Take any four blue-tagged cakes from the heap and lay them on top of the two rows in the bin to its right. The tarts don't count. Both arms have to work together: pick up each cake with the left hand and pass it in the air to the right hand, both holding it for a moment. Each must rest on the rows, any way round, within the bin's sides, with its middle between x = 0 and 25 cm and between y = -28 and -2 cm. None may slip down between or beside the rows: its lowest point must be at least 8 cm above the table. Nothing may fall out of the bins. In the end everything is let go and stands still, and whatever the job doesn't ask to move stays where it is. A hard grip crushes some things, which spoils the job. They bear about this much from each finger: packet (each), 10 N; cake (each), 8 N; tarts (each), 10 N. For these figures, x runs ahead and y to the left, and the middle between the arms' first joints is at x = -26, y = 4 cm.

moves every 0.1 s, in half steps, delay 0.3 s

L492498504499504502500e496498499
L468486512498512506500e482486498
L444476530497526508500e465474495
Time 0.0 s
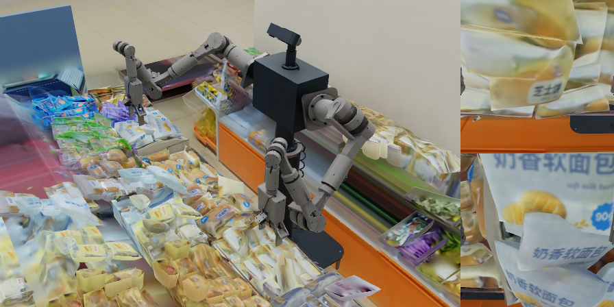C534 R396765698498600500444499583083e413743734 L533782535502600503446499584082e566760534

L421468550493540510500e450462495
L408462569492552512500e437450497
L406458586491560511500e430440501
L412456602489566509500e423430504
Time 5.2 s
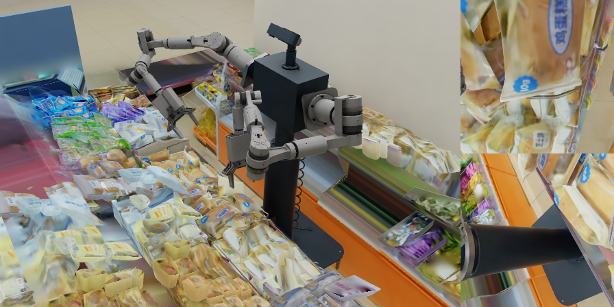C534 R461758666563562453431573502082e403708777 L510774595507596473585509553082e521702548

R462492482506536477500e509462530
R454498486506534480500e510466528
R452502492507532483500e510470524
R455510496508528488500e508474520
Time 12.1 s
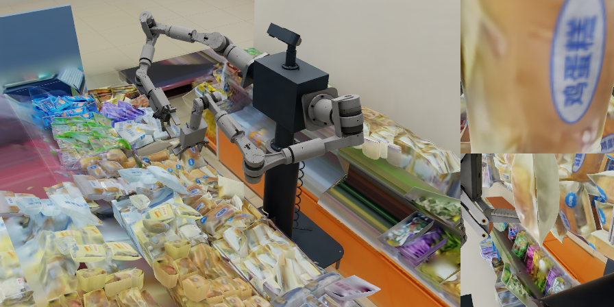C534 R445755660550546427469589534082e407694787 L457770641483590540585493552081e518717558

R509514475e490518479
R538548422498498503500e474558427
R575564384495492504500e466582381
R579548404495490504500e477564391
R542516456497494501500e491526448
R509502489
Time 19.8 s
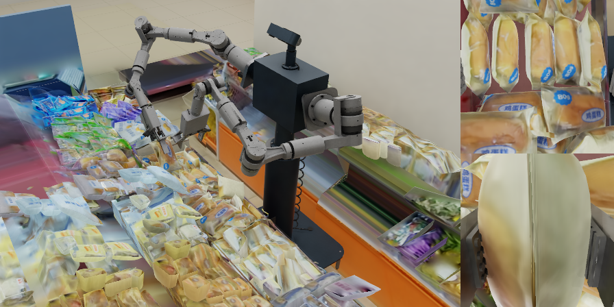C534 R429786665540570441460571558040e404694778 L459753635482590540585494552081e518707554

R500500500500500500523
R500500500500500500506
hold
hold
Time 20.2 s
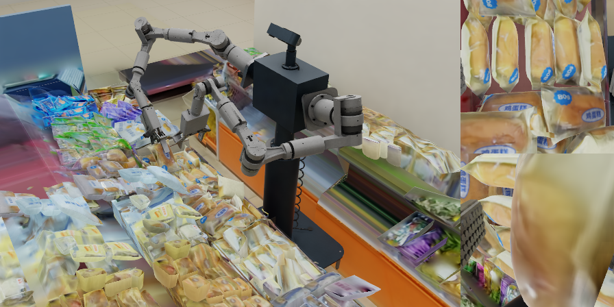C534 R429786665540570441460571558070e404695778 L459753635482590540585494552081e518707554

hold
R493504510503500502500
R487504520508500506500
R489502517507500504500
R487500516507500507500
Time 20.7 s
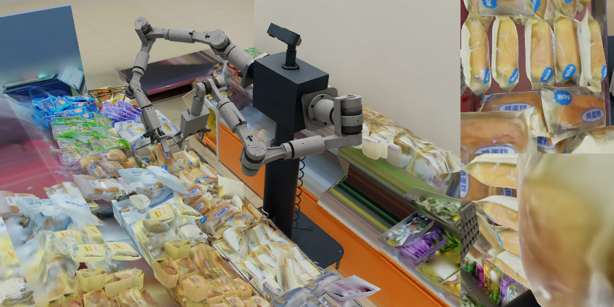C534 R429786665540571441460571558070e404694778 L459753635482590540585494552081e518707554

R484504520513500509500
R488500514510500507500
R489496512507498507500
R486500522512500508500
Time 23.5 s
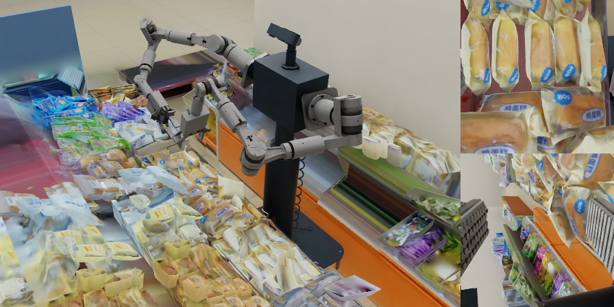C534 R443755660552536423471593523061e408700791 L459753635482590540585494552081e518707554

L501502498499502502500e501500498
L505504496498508503500e503502495
L507508493496516507500e506504492
L512512489493522510500e507506486
L519518486491528513500e511508481
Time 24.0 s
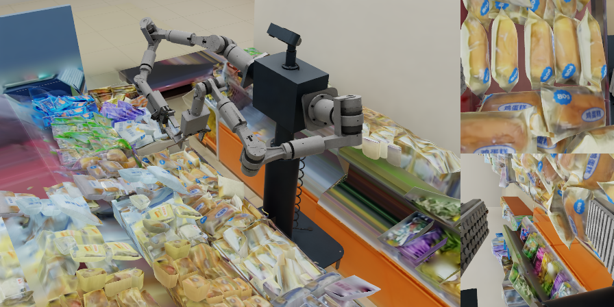C534 R443755660552536423471593523061e408700792 L460753636483590540587495550081e519708554

L523520484490536515500e513510477
L525524481489542517500e515510474
L529528481488544518500e517510471
L533532479487548520500e520512470
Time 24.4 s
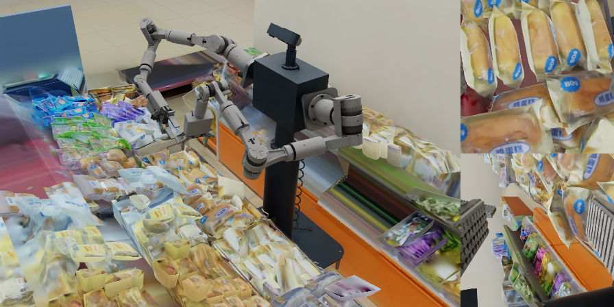C534 R443755660552536423471593523061e408700792 L464756633483591538595506530081e521709550

L539532478487552520500e521514468
L543534478485554519500e523514470
L546536478485554519500e523512470
L551538478486556517500e527512467
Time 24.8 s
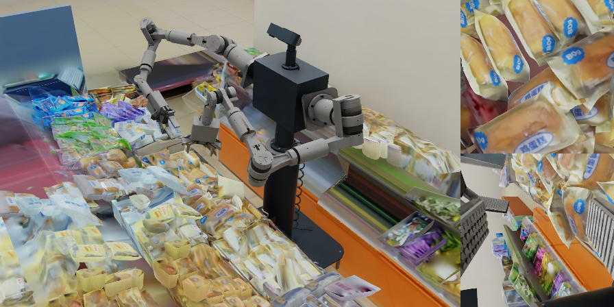C534 R443755660552536423471593523061e408700792 L471762629483592536597521492081e524711544

L552538477486558517500e527512467
L552536480486556517500e527512470
L556534482487554516500e526512472
L556532482489552512500e526512472
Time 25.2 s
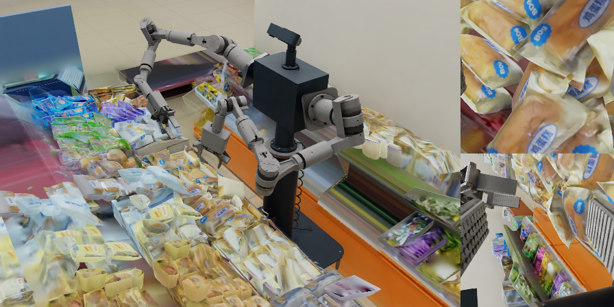C534 R443755660552536423471593523061e408700792 L481770625485593533581531450081e529714538

L553530482491548511500e527510475
L551528486492544512500e524508478
L547524488493540510500e522508478
L541522489494534508500e518506483
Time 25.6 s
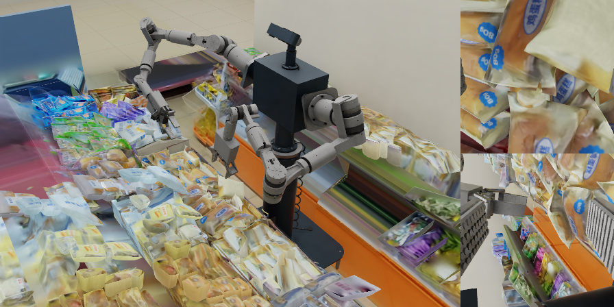C534 R443755660552536423471593523061e408700792 L492776621488594531551533421081e534716533

L532516492496526507500e513504487
L523512494496520502500e510504492
L514506497499512502500e505502496
L506502499e504500498
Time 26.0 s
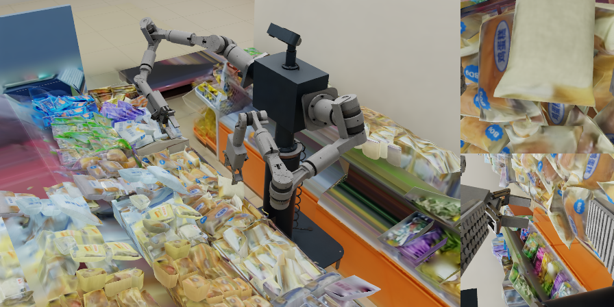C534 R443755660552536423471593523061e408700792 L501781619489595530527532409081e538717529

hold
hold
hold
hold
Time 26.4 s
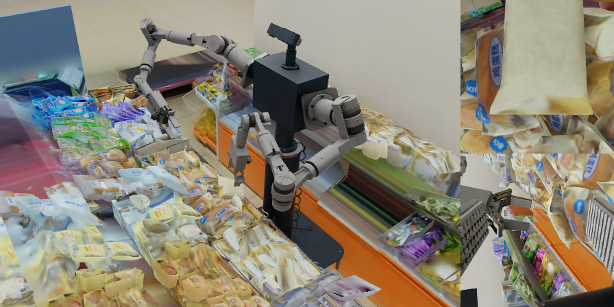C534 R443755660552536423471593523061e408700792 L502781619490595530522532408081e539719528

L497520505e497512508
L493558514498498499500e493534517
L497566515e494540520
L503536509e497522512
L502508501
hold
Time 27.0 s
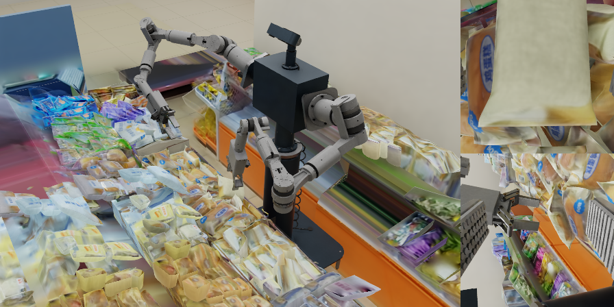C534 R443755660552536423471593523061e408700792 L502790620490595529523530407081e539722530

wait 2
L498512506498498499500
L496522509
L497526512
L497526512
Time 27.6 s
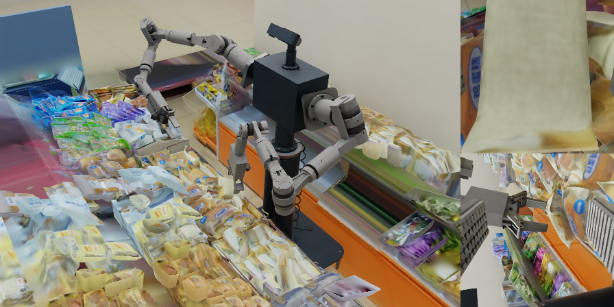C534 R443755660552536423471593523061e408700792 L501792621490595529524530408081e539724531

L497526512e502534516
L498526511e504536515
L501530510
L497528508
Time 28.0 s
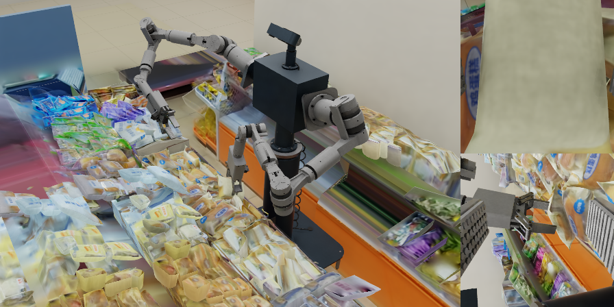C534 R443755660552536423471593523061e408700792 L500797623490595528524530408081e538728533

L499516504
L502504501
L502500501501498498490
L500500500501498498490
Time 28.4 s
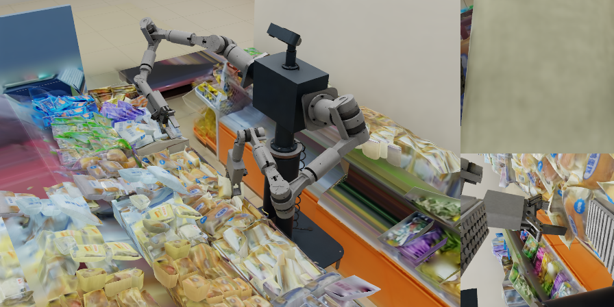C534 R443755660552536423471593523061e408700792 L499802625490595529524530408081e539732535

L500500500500500500492
hold
hold
hold
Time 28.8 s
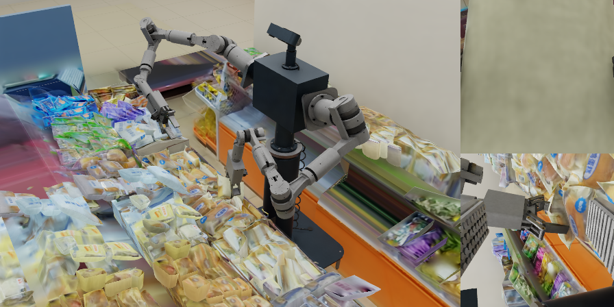C534 R443755660552536423471593523061e408700792 L499802625490595528524530408072e539733535

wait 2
L503478492
L506454484
L493430488505500503500
L477414492512498508500e510480478
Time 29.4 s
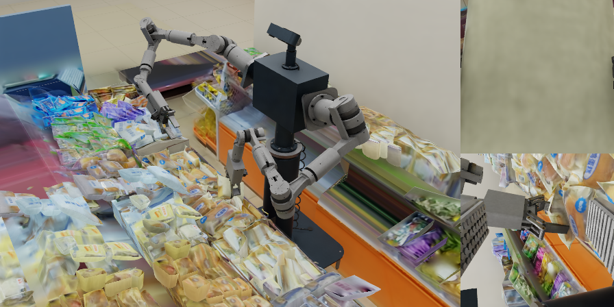C534 R443755660552536423471593523061e408700792 L500801625491595529524530408072e539731535

L476410493515498510500e516486477
L476410496516498508500
L476410493514498507500
L474408492513498509500
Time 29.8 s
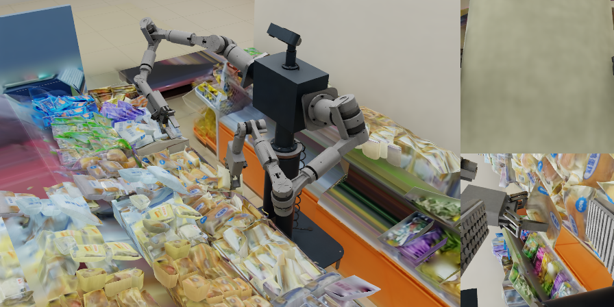C534 R443755660552536423471593523061e408700792 L498785623487593535524537410072e540726531

L484446494508500506500
L494484498
hold
hold
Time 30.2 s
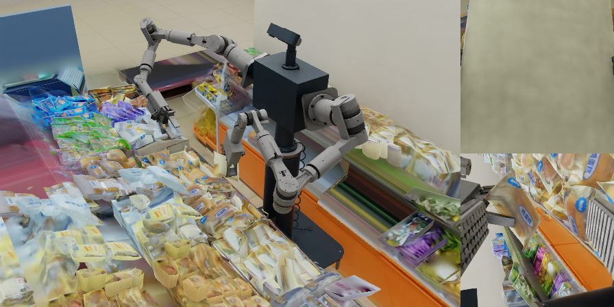C534 R443755660552536423471593523061e408700792 L493768622482588543522546414072e542722527

hold
L497498501501496498500e500500500
L493498507505490496500e499504502
L488500514509484494500e499512504
L482498519514476490500e500516507
